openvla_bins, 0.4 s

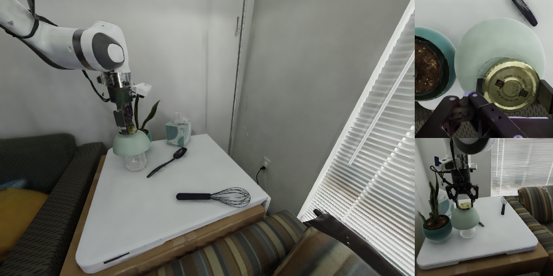R -324 -34 586, -6 89 45, 22 45 -87, 66. Camera 439, 5 -89 -45

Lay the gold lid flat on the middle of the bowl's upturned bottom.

128 128 128 128 128 128 76
